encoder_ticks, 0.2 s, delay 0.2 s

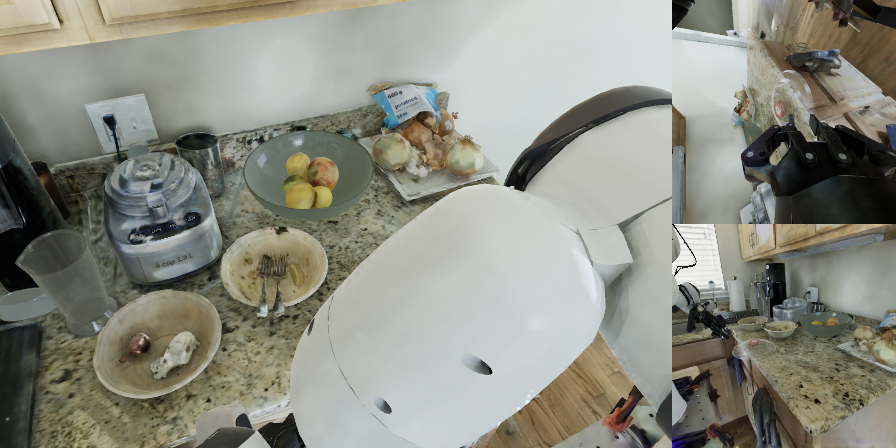R joints 71 31 -1 -117 -43 100 67, 302 332 70, 44 -73 -52, -26 45 -85, 34. Camera 19 450 741, 65 -31 -69, -43 -90 0
2852,2402,2036,717,1562,3186,2807,34

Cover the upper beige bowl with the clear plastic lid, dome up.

2882,2518,2031,797,1524,3135,2824,34
